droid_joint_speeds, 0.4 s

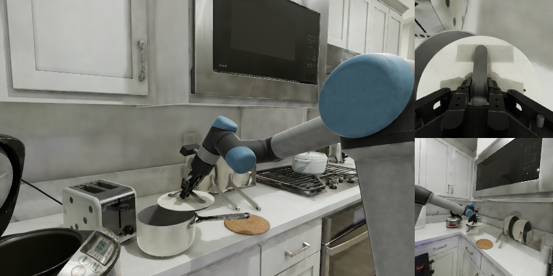R joints -187 -76 97 -138 -73 -29, 686 122 174, 47 23 -85, 44 -90 0, 20. Camera -29 542 449, 81 -58 -10, -58 -81 0

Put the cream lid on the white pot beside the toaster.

[0.20, 0.09, -0.08, -0.03, -0.26, 0.08, 1.00]
